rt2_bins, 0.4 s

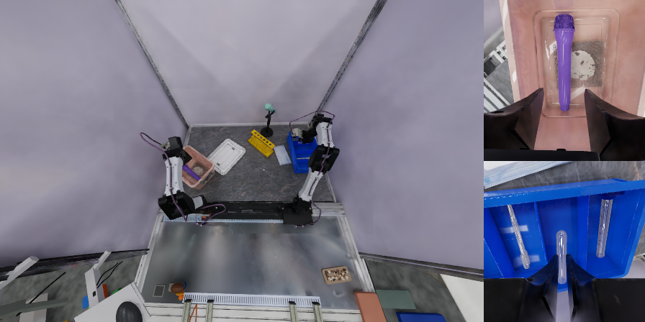R 448 -399 138, 20 30 -93, 98 -3 20, 10. L 247 422 199, 35 45 -82, 78 -63 -1, 50. Camera -164 12 955, 49 4 -87, 1 -100 -4

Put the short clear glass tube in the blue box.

0 141 113 102 128 129 132 255 128 128 128 128 128 128 106
